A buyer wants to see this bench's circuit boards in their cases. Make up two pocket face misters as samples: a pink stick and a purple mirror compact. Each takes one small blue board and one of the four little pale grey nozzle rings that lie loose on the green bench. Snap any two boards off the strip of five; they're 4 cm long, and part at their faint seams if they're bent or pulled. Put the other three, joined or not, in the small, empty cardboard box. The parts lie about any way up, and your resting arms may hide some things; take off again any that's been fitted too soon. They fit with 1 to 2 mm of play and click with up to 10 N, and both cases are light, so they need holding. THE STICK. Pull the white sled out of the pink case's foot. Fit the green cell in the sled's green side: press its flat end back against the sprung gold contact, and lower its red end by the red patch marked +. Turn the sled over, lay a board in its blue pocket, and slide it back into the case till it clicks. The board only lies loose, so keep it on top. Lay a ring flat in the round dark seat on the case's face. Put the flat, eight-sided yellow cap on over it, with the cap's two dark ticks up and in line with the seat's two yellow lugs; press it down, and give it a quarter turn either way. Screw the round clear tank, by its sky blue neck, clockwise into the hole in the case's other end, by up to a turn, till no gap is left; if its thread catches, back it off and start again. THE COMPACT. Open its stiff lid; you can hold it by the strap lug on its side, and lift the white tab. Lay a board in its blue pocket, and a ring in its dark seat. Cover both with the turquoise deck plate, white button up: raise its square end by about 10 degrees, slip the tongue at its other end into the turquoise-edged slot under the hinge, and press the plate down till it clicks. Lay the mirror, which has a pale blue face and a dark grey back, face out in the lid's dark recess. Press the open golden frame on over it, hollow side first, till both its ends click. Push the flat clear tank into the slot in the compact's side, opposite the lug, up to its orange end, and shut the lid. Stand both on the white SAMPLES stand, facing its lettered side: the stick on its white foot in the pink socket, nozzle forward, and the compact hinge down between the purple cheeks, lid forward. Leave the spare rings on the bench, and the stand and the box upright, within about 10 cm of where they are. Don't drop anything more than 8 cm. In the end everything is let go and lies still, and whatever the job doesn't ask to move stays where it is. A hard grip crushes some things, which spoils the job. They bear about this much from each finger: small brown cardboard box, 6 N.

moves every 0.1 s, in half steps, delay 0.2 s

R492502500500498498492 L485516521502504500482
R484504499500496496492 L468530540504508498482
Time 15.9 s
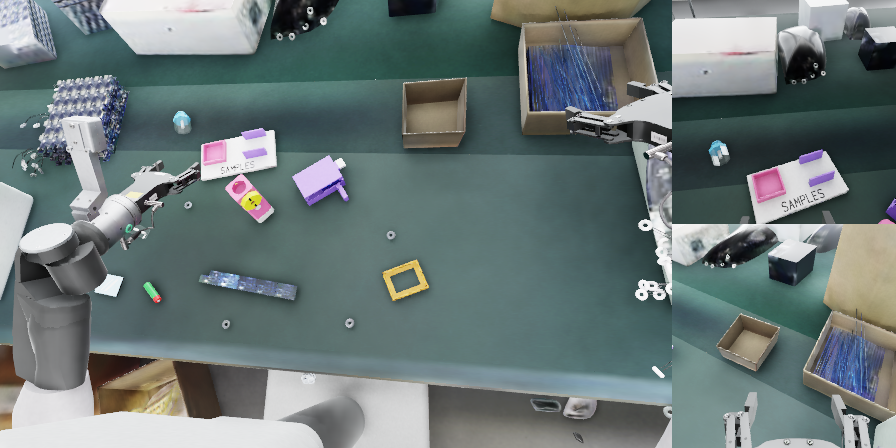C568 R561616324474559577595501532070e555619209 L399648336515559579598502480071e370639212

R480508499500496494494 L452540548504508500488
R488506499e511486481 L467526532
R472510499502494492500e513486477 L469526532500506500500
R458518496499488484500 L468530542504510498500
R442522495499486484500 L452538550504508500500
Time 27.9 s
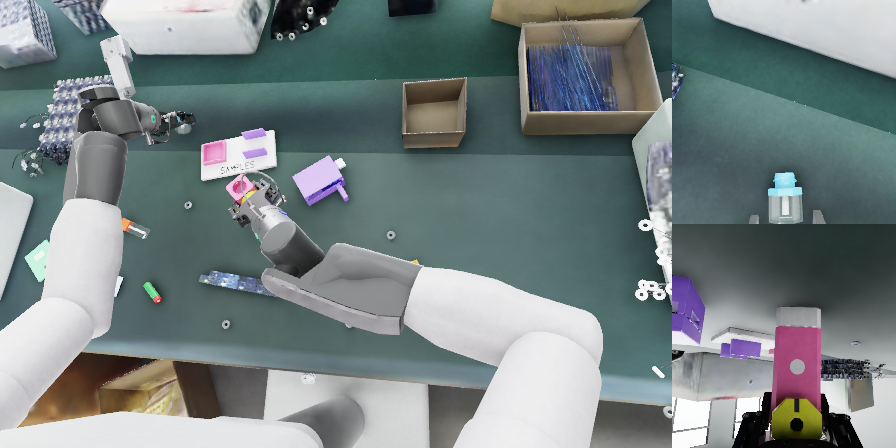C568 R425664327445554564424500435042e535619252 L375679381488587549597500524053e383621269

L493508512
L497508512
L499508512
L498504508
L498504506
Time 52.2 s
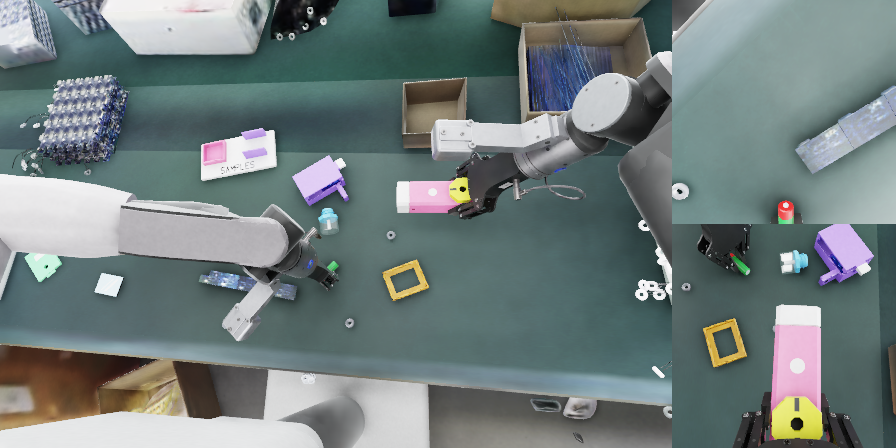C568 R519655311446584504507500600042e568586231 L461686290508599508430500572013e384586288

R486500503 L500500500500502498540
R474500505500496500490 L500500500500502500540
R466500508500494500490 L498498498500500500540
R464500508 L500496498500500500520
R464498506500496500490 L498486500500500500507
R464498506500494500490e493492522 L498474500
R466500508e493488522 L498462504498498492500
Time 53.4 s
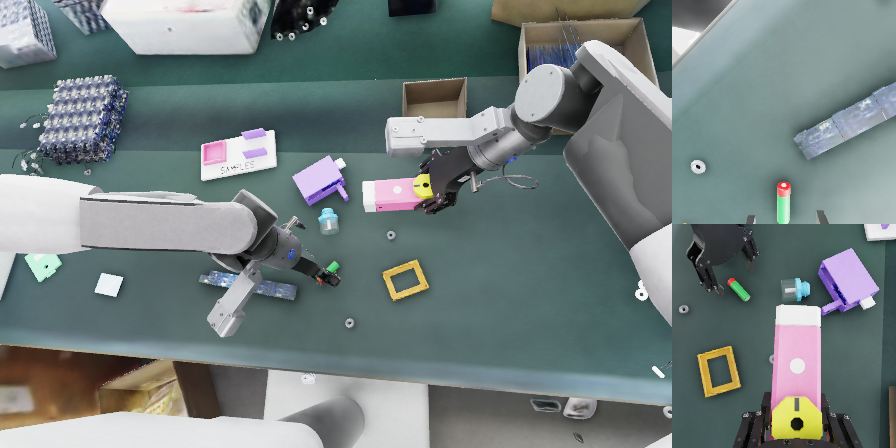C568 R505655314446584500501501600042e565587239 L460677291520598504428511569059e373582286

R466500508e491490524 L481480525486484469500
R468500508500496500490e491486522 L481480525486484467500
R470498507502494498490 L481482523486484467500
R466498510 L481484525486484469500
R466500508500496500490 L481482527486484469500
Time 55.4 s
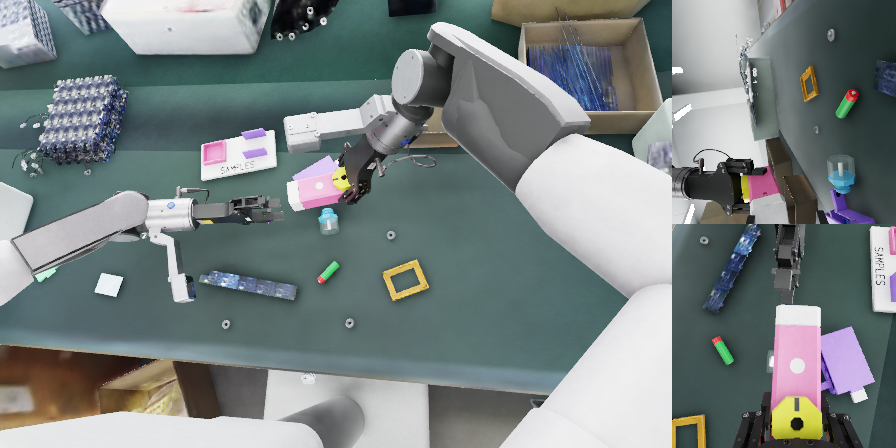C568 R473655320447584492486500599042e552584260 L446657313598518506481598509059e341598261

R496500504 L496496506498496492500
Re496482508 L496490508495496488500
Re496480508 L494490510495494486500
R504500504 L494494508495494488500
L494494508496496490500
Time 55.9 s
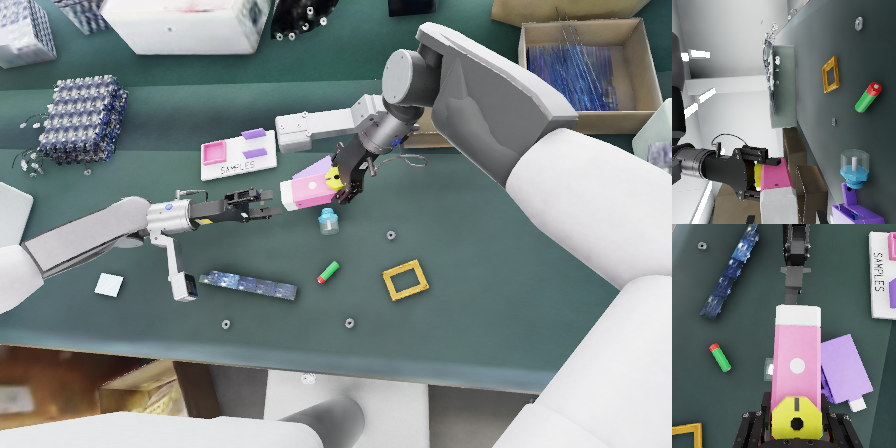C568 R471655321447584492486501599042e550583261 L444655316599507511493600503059e342601261

L494494508496496490500
L496496504498498494500
hold
hold
hold
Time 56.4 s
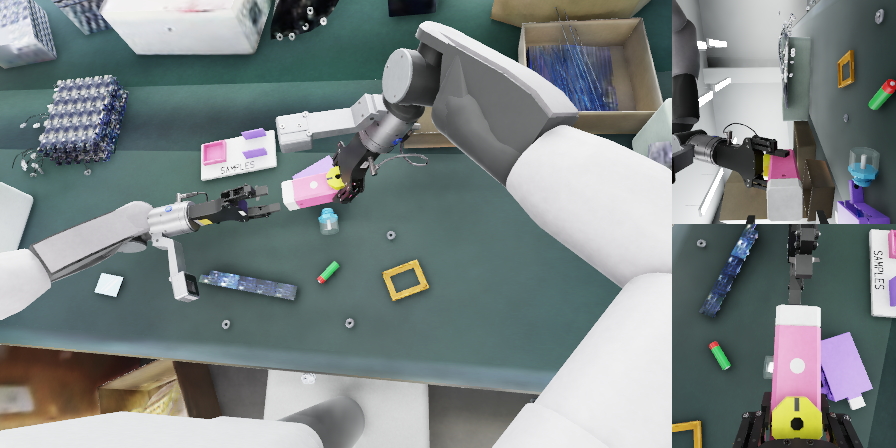C568 R471655321447584492486501599042e550582262 L443654317599500514500600500059e344603260

hold
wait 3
L510500502
L518500503
L526500505
L526500505
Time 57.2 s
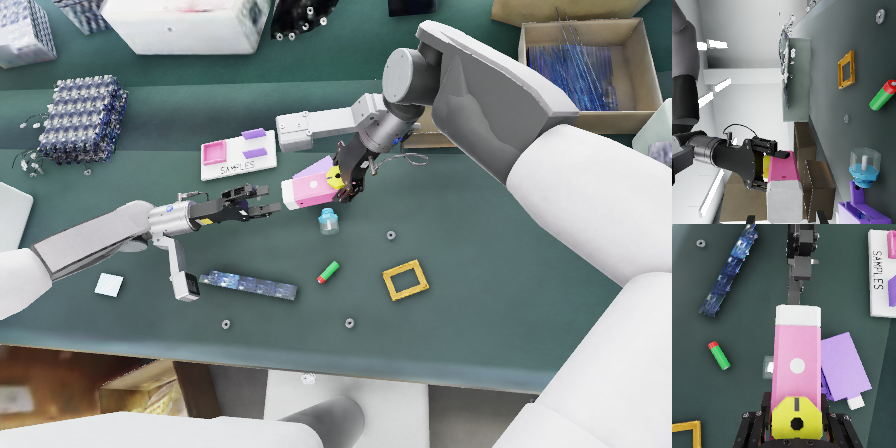C568 R471655321447584492486500599042e550581262 L444654317599500513500600500059e344603261

L524500505
L516500503
L512500503
L512500503
L514498503
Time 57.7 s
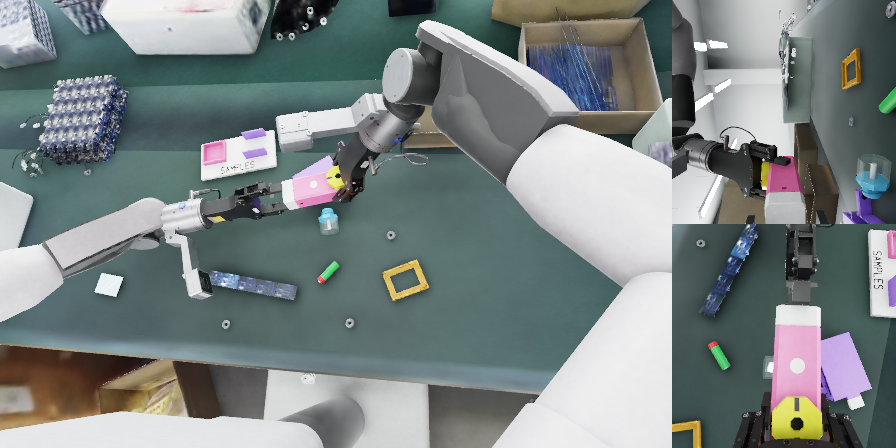C568 R471655321447584492486500599042e550581262 L450654318599500513500600500059e347605262

L512498503
L510498504
L510498502
L506500502
hold
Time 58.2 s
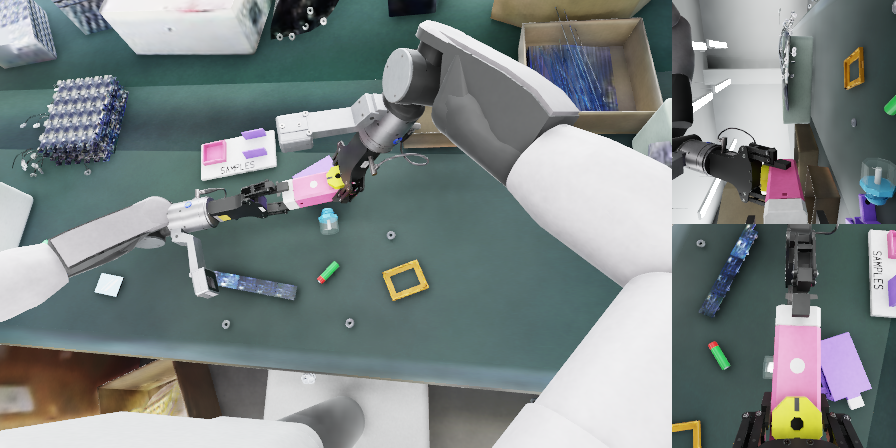C568 R471655321447584492486500599042e550581262 L453654318599500513500600500059e348605263

hold
hold
L500500502502500500468
L500500502502500500468
L500500502500500500479
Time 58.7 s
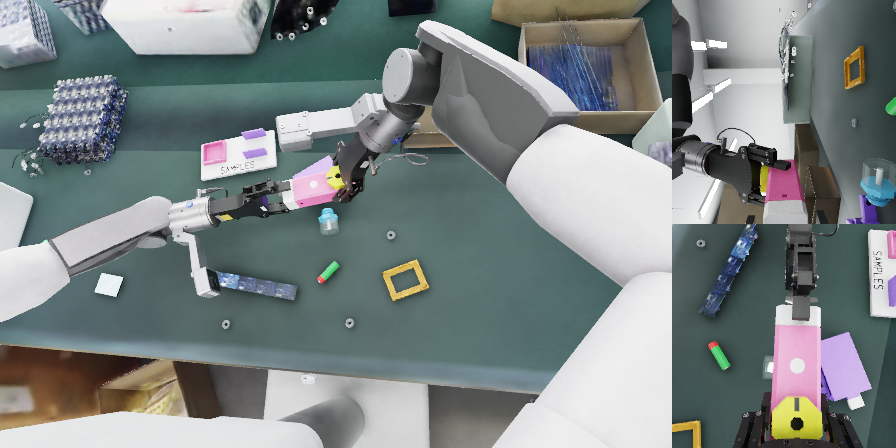C568 R471655321447584492486500599042e550581262 L453654318599500513500600500054e348605263

L500500500500500500489
L498500500500500500489
L498500500500500500489
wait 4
R502500500
R506500500
R514500501
R522500503
R536500506
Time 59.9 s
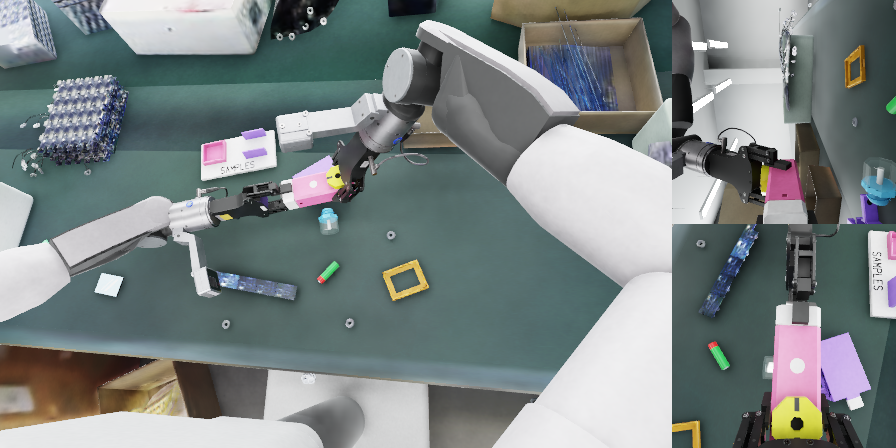C568 R471655321447584492485500599042e550581261 L453654318599500513500600500040e348606263

R548502508e510484494 L498502502
R555502509e512482491 L498502502
R550500508
R540500506
R532500504
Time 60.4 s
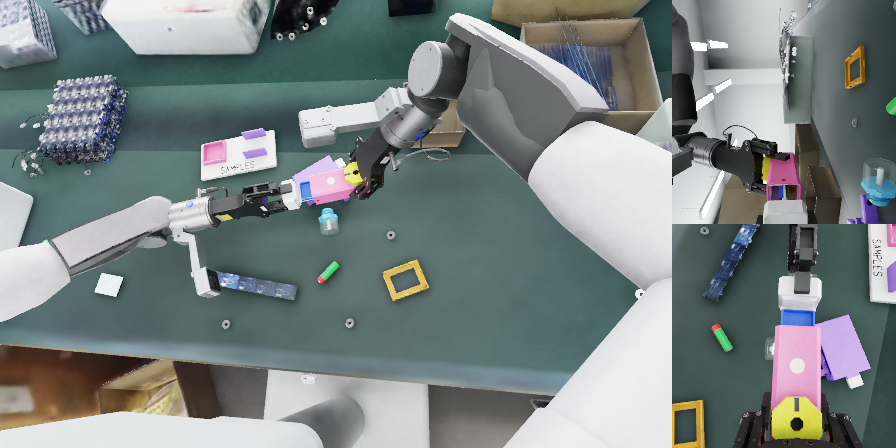C568 R480655322447584492485500599042e553579260 L453654318599500513500600500040e348606263

R530500505
R528502505
R522502503e500484502
R518500503e498482504
R516500503
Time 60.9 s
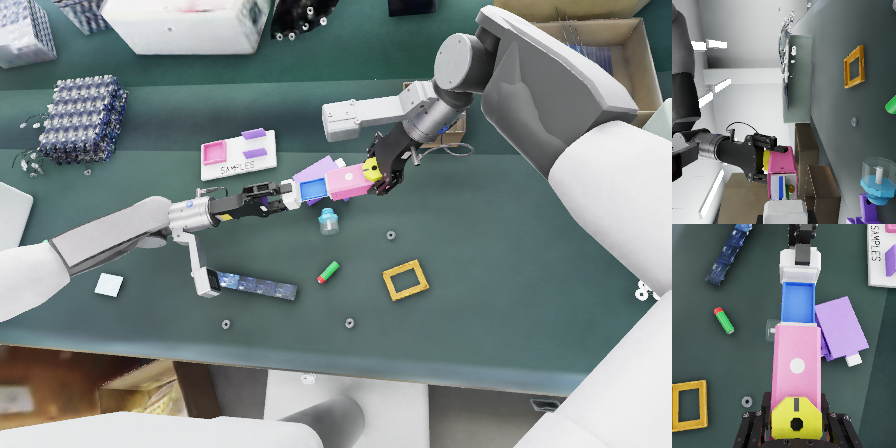C568 R486655323446584492486500599042e554578258 L453654319599500513500600500040e348605263

R514500503
R514502501
R516500501
R512500501e498486504
R506502502e496486506
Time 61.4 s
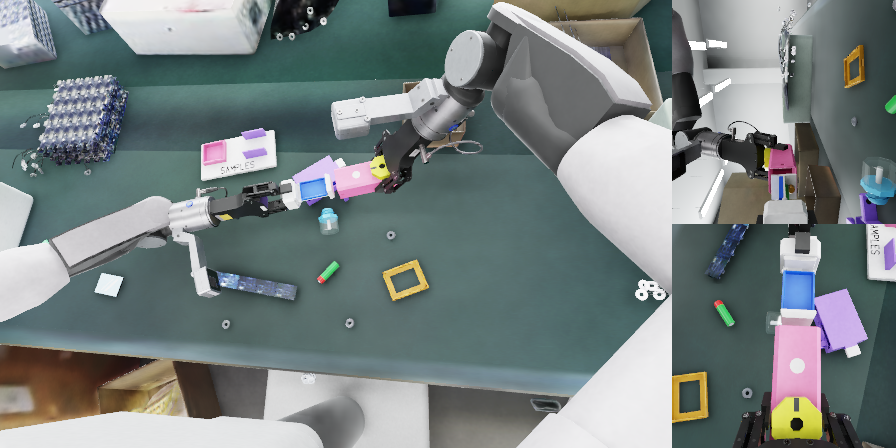C568 R490655324447584492486500599042e554576258 L453654319599500513500600500040e348605263

R504500502
hold
hold
hold
hold
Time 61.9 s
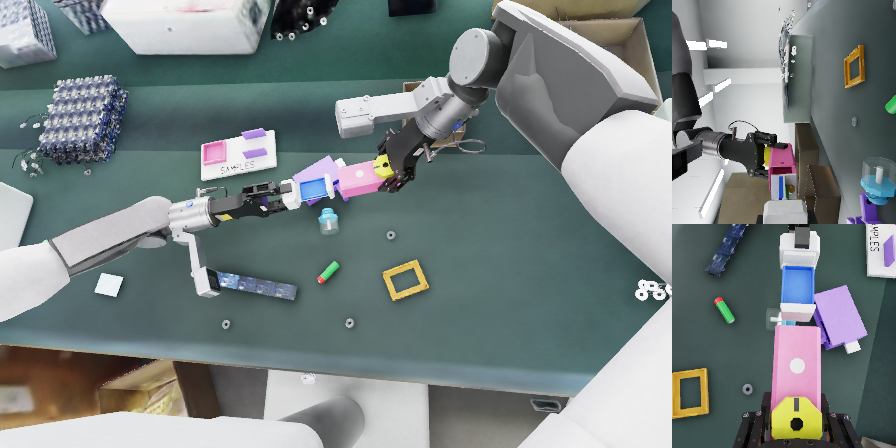C568 R491655324447584492486500599042e554575258 L453654319599500513500600500040e348605263

R504512500 L500500500460502494490
R510522502 L500500500421502490490
R522546501498506498490 L500502500411500488490
R528564503498510498490 L500502498411500488490
R520548499498506500490 L500502494448502495490
R520548497498506500490 L502502492456504494490
R522554503500508500490 L500500498444502493490
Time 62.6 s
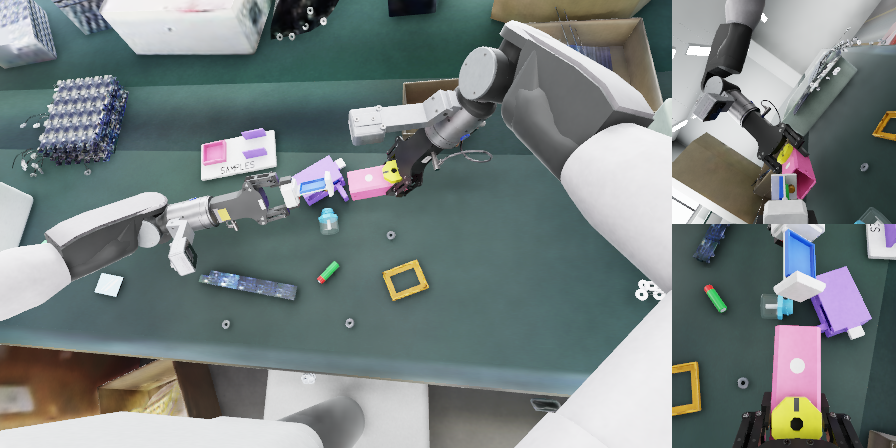C568 R495664325447584494490501599042e554578258 L453654319599500514509577437040e349604265

R524560499498508498490 L500502496448504495490
R516540497 L502500494470504497490e498496500
R510532498 L502500494468502496490e496502496
R510530500500502500490 L498498502458498492490
R510532498 L498502496462502496490
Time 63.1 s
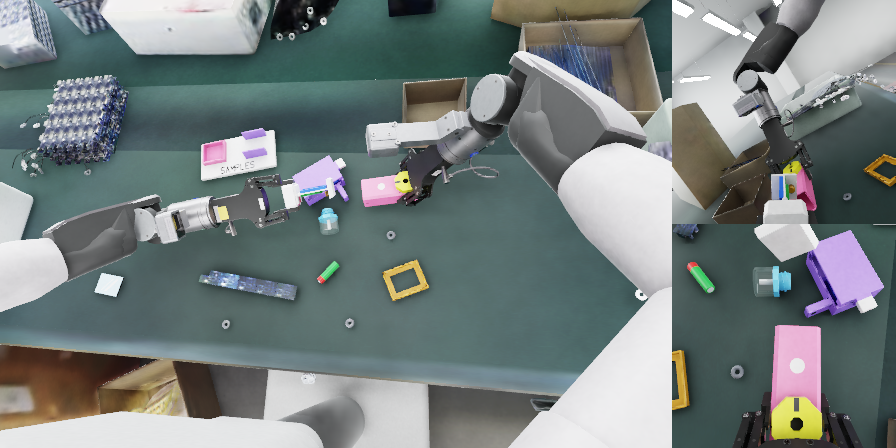C568 R499674325446584497494500600042e553582258 L453653319599499514513544411040e349601267

R508526498500502500490 L502500496470502497490
R506522500 L502500498476502497490e493508488
R506516500 L498500498484502499490e493512486
R504514500500502498490 L496498502474498495490
R502514498 L498498502458498494490
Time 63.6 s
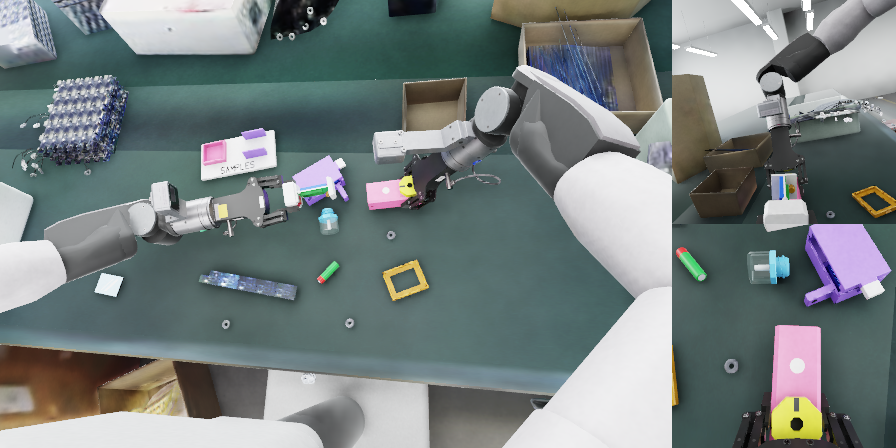C568 R500679325446584498496500600042e553584259 L454654318599500512512519403040e349601267

R502516496 L500498498452500492490
R502516496 L500496498456500492490
R502512498 L500498498437500491490
R502508498 L498498498417502488490
R500506500 L498496498411502486490
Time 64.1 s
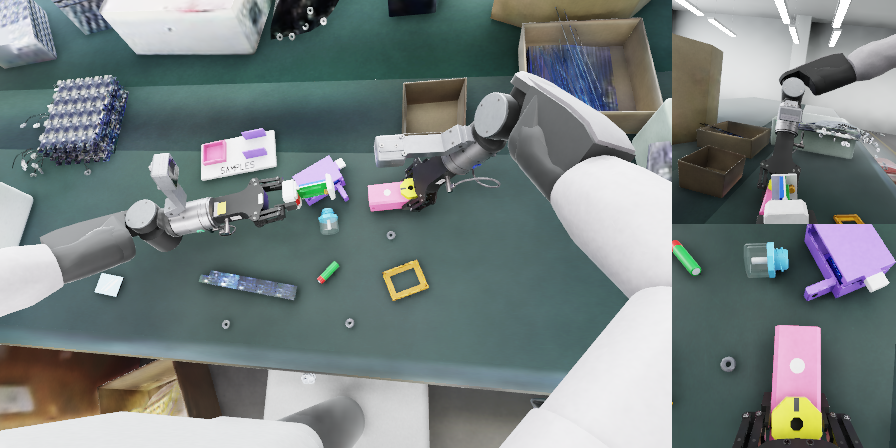C568 R501681325446584498497500600042e552586259 L453654319599500514513470405040e347602264

R500504500 L500496500409500488490e489510483
L500496498409500488490e489512481
L498494500409498484490
L498496500409500486490
L498498500411500488490
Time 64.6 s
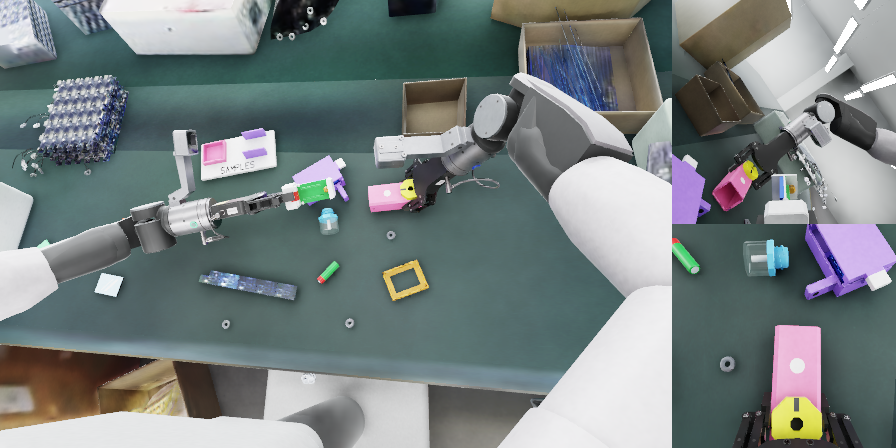C568 R501682325447585498497500600042e552586259 L453654319599500513507412454040e345603262

L498496504452500492490
L498494504490500496490e500510492
L498496506e500510492
L498498502
hold
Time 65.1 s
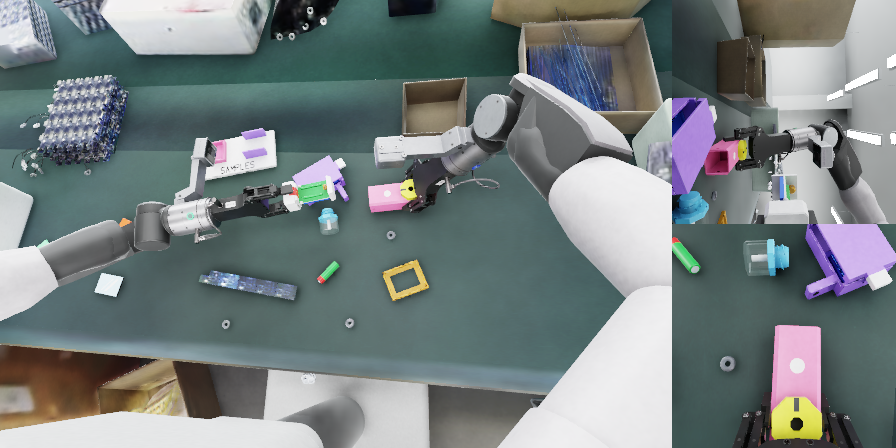C568 R501682325447585498497500600042e552586259 L453654318599500513500400500040e345603262

L498498502
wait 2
R500500500500500500515
R500500500500500500515
R502500500500500500512
hold
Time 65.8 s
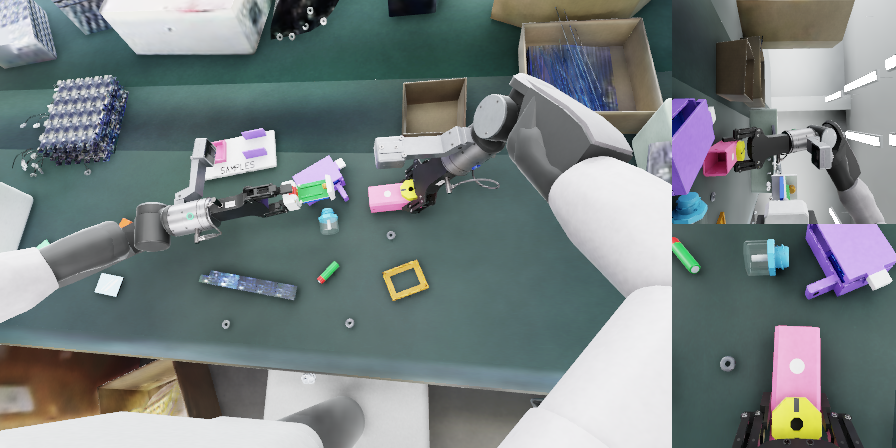C568 R501682325447585498497500600048e552586259 L453654319599500513500400500040e345604261

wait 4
R502498500
R508488500
R514478499
R518452505500506500500
R520434507500510500500
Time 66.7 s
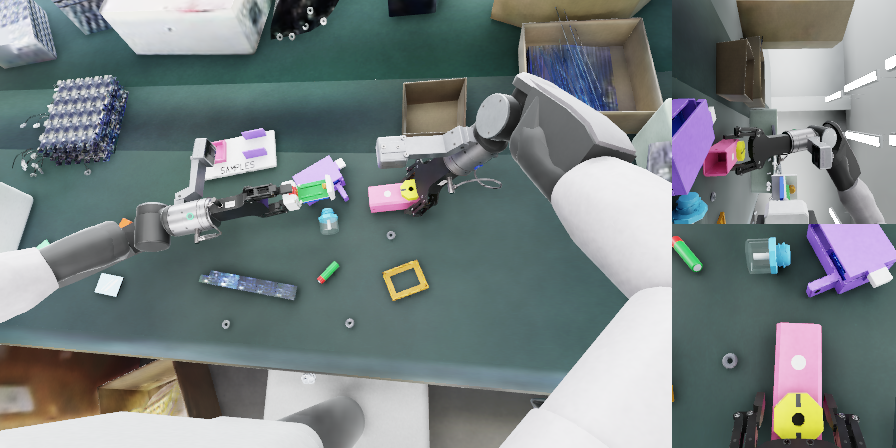C568 R502681325447585498497501600055e553585258 L453654319599500513500400500040e345604261

R519410513500516498500
R517398513500520498500
R500398504500514498500
R488410491500510498500
R465434474500496498500
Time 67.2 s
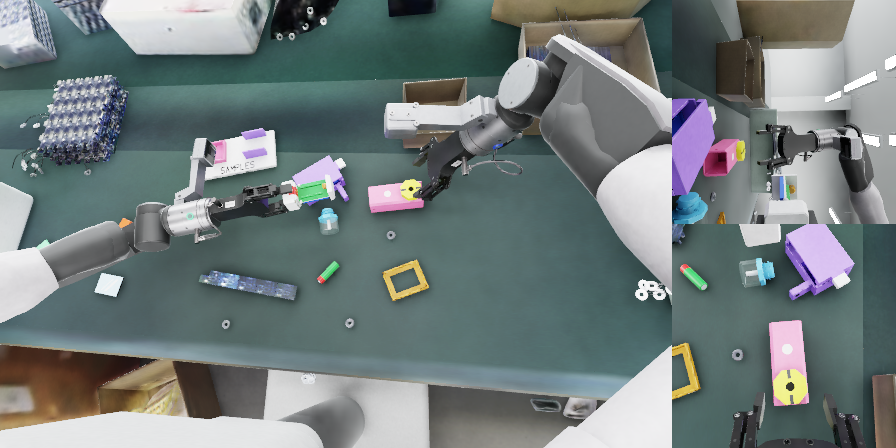C568 R507663326449586502509503600055e559577253 L453654319599500513500400500040e345604261

R454452460498484498500
R460470464498484500500
R458480464498482500500
R454486454496478498500
R444486451496476498500
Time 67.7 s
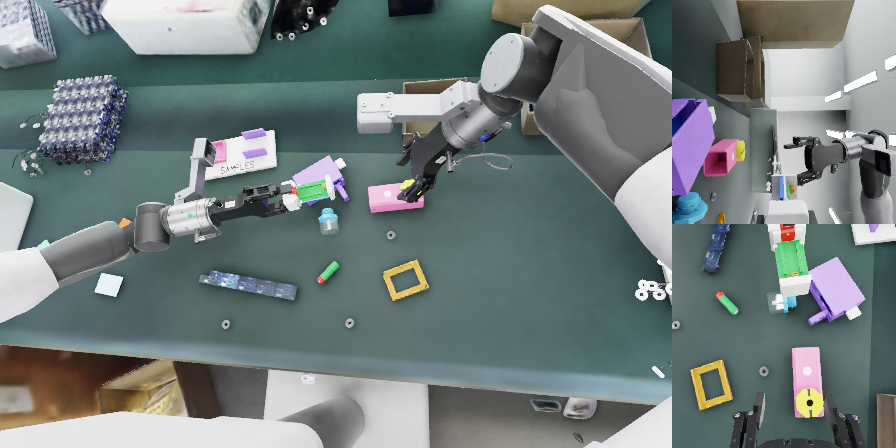C568 R499651319450587498503505600055e561571249 L453654319599500513500400500040e345604261

R444486451496476498500
R445486449496476498500
R445486449496474498500
R445490449498474498500
R443492449498474498500
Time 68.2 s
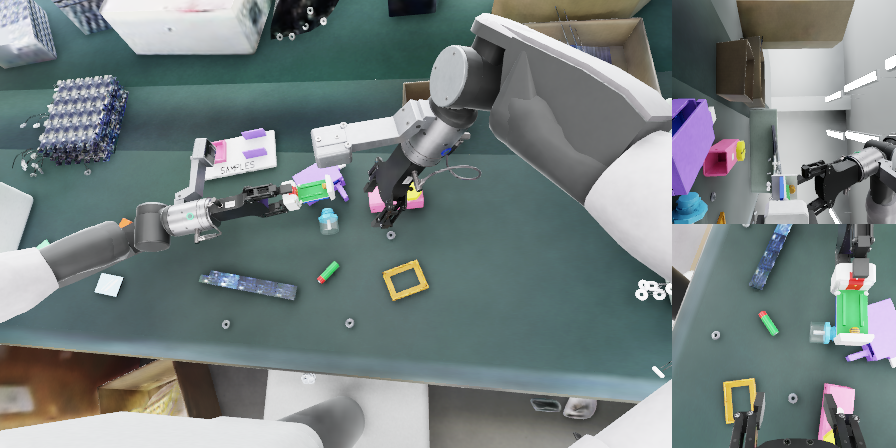C568 R486648306453587484483509598055e560570252 L453654319599500513500400500040e345604261

R450494452498476498500
R452510460502472494500e471480531
R452528462508470492500e464480540
R459546474511468489500
R469560483515470487500
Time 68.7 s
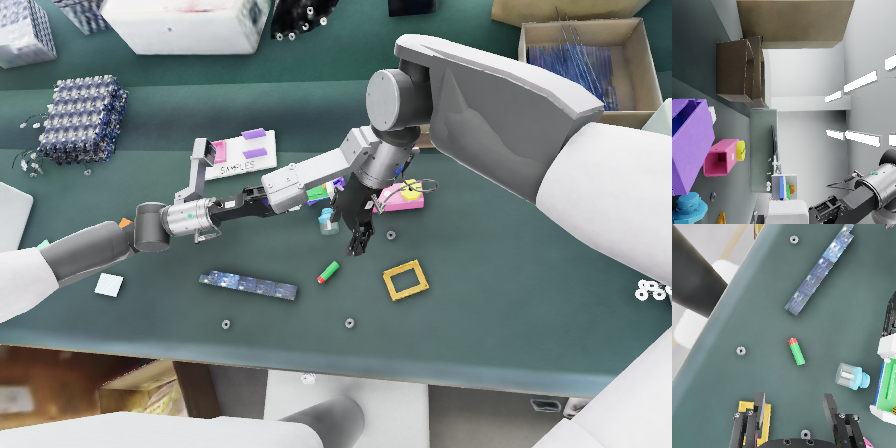C568 R472650294462589474459509591055e554568259 L453654319599500513500400500040e345604261

R479546489510482492500
R481544487508482492500
R482550495512480491500
R480550491510482492500
R490530492506490496500
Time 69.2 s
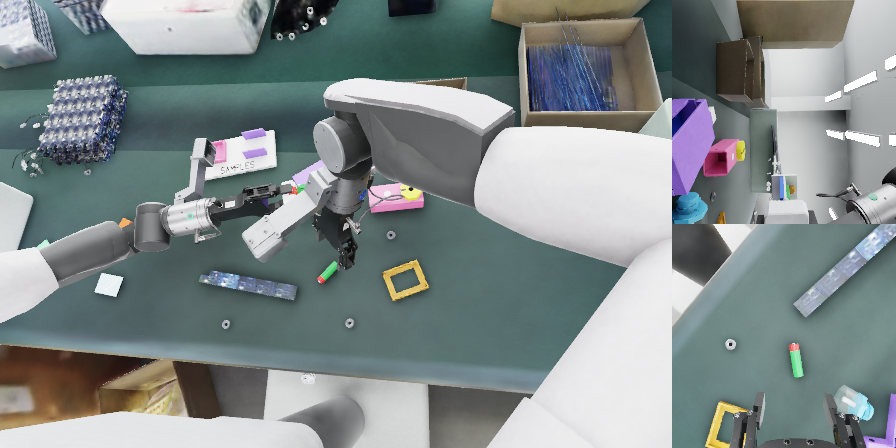C568 R468661293474594478444504583055e547568266 L453654319599500513500400500040e345604261

R492524494504492496500
R492524496506490496500e481498515
R490524494506490496500
R494518498506492496500
R494514498504494496500
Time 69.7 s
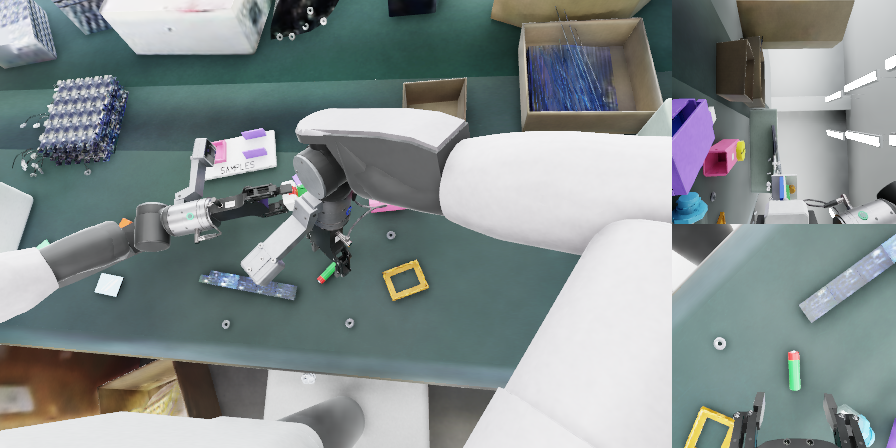C568 R465669292480596482436502577055e541570270 L453654319599500513500400500040e345604261

R496514496502494498500
R496512496502496498500
R496512498502496498500
R494512498504496498500
R496512498
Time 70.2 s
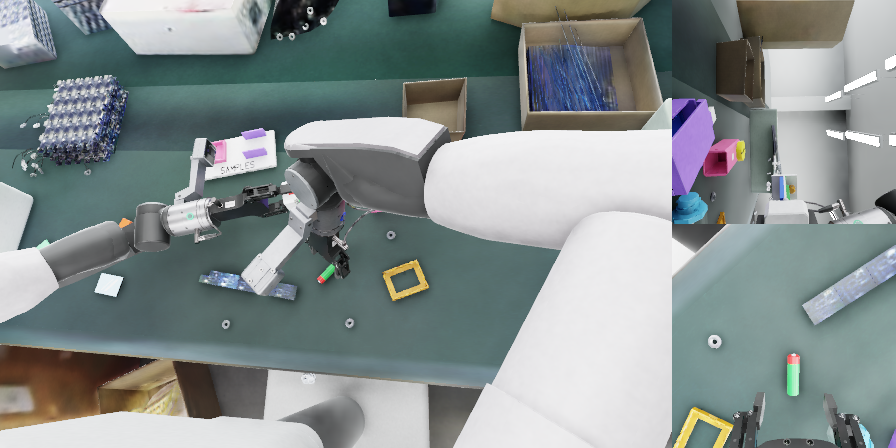C568 R464673292484597484432501573055e539570272 L453654319599500513500400500040e345604261

R498506496
R500502496
hold
hold
R498504498500498500474
R498508498500498500474
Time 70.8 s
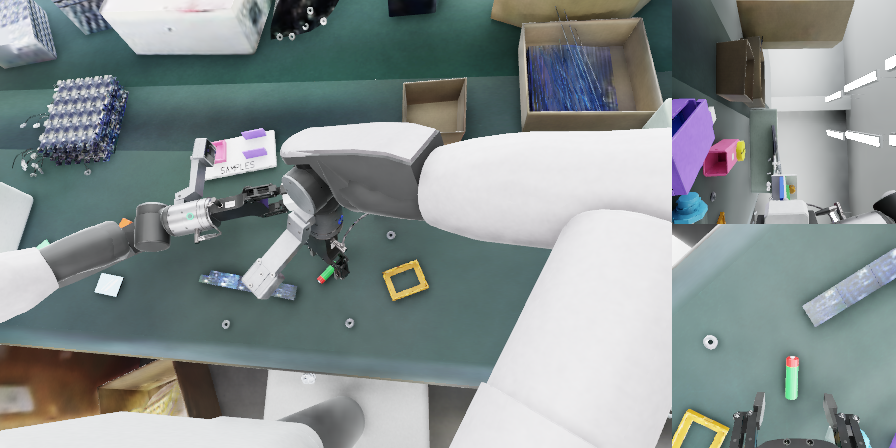C568 R463674292485598485431500573055e537571272 L453654319599500513500400500040e345604261

R498512496500498500483
R498514498
R498514496
R498512498
R498510498
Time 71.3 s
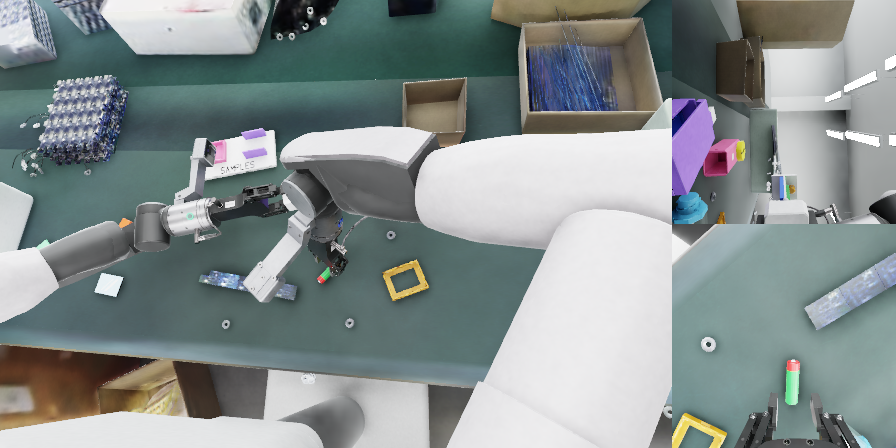C568 R463676291485598485430500572030e537572273 L453654319599500513500400500040e345604261

R498510498
R498512498
R500514498
R500514498
R498512498
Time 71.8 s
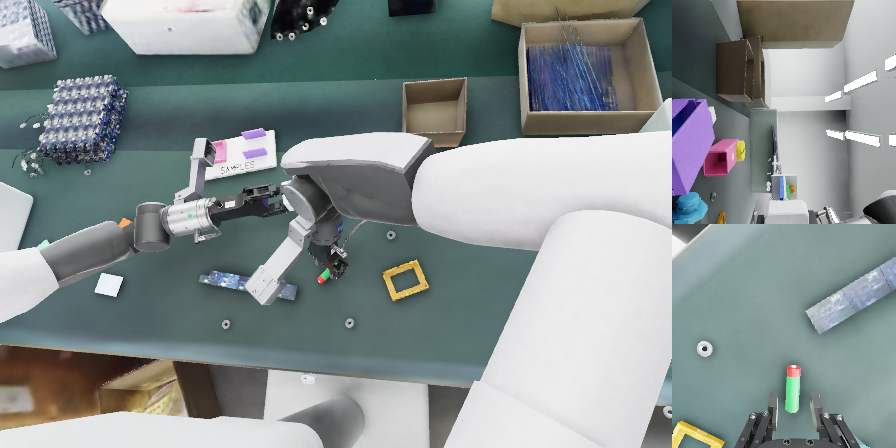C568 R462679291485598485430500572030e536573273 L453654319599500513500400500040e345604261

R498508498
R498510500
R498512500
R498514498
R498512496
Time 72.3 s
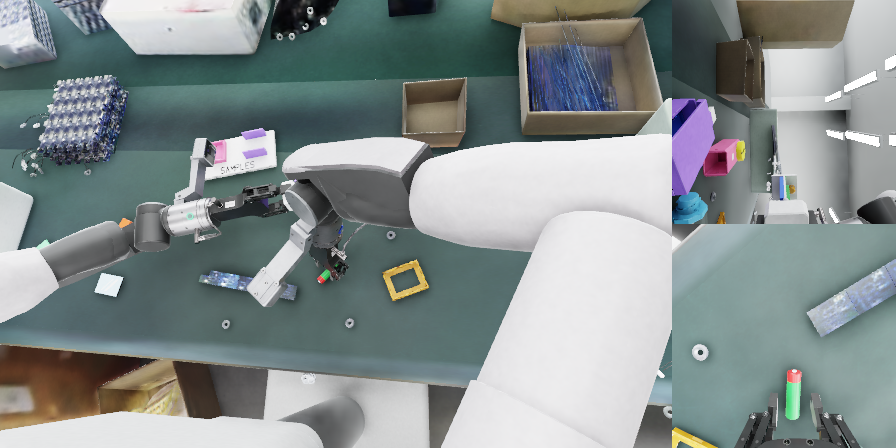C568 R462682290485598485430500572030e535575273 L453654319599500513500400500040e345604261

R498512498
R498512498
R500512498
R500508498
hold
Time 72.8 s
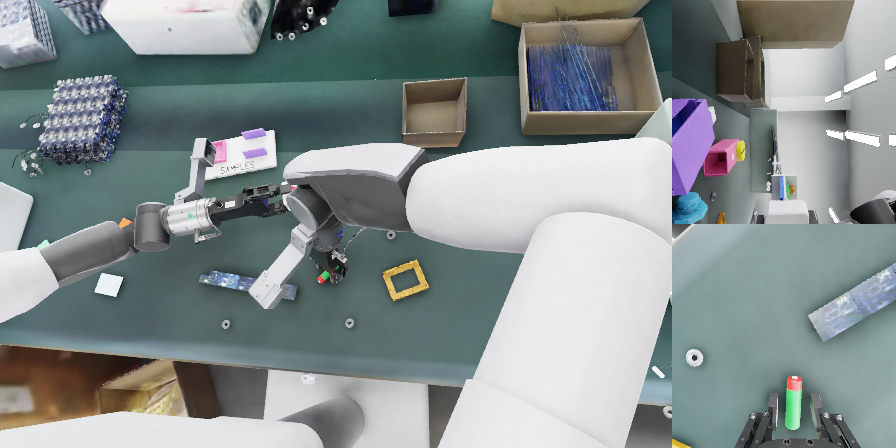C568 R462685290485598485430500572030e534576274 L453654319599500513500400500040e345604261

hold
hold
R500500500500500500475
R500500500500500500475
R500500500500500500486
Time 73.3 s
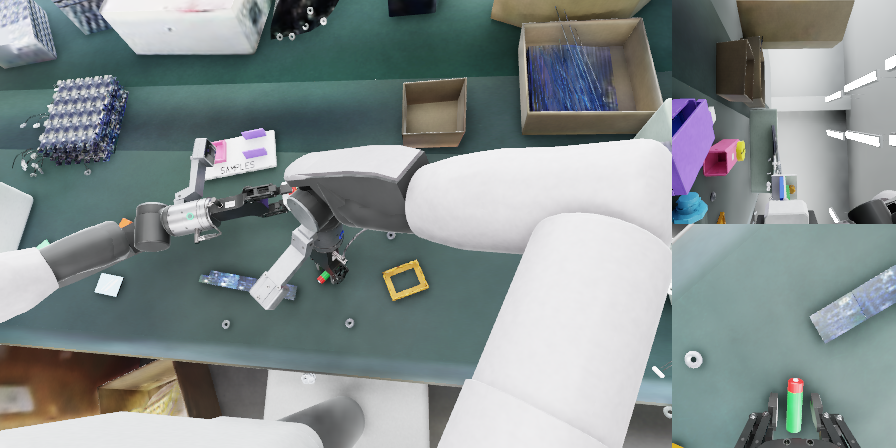C568 R462685290485598485430500572025e534577274 L453654319599500513500400500040e345604261

R500500500500500500493
R500500500500500500493
R500500500500500500493
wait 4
R500490502
R500482502
R498458508498506502490
R497438516496512504490
R498418534496522508490
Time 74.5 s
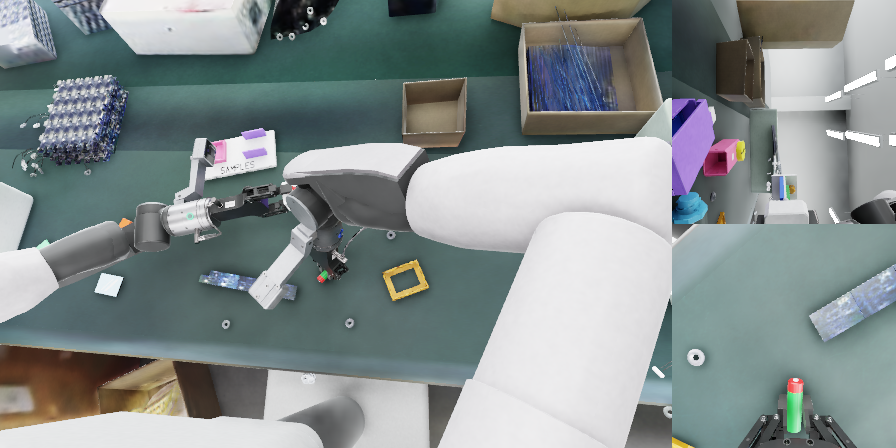C568 R462683290485598484431501572013e535575273 L453654319599500513500400500040e345604261

R498408544494528510490
R497408552493532514490
R495414558493534516490e531496478
R499424562493534518490e529502481
R495432558491534520490
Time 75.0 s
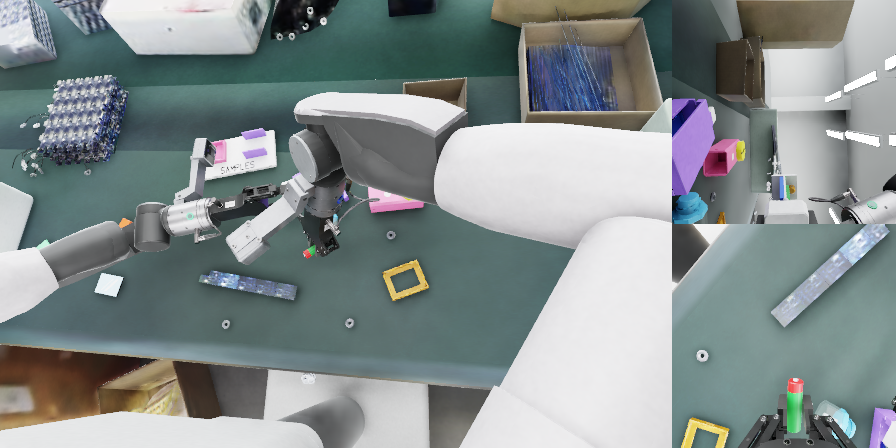C568 R460663298473595482448501585013e541570270 L453654319599500513500400500040e345604261

R497442558493532520490
R497446560495532520490
R499458556495530520490
R499464552495526520490
R500476536495518514490
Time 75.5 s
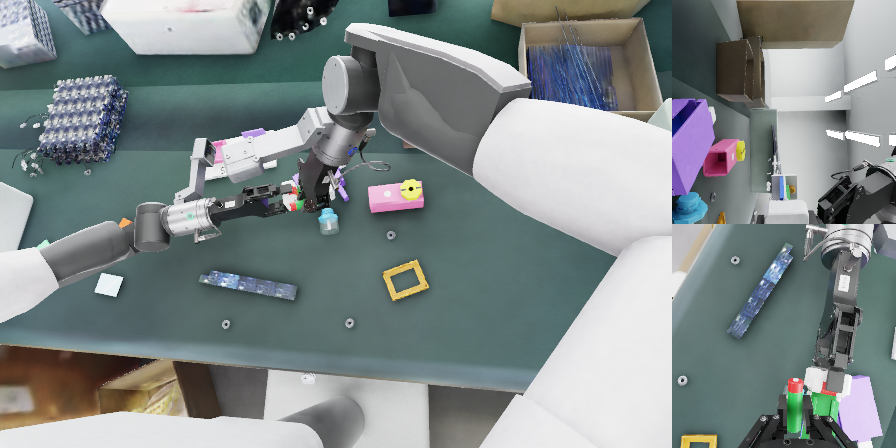C568 R459647312452587487474500597013e546570266 L453654319599500513500400500040e345604261

R501484524498510508490
R498492510500504504490
R500496504
hold
hold
